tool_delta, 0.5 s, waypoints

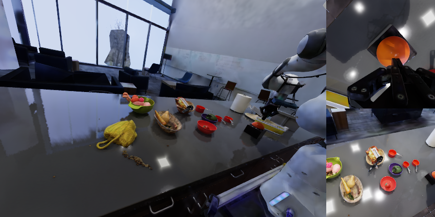R 877 264 821, 0 100 -1, -96 0 29, 0. Camera 425, 9 40 91, 98 -22 0

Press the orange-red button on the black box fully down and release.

R499504536500499500501
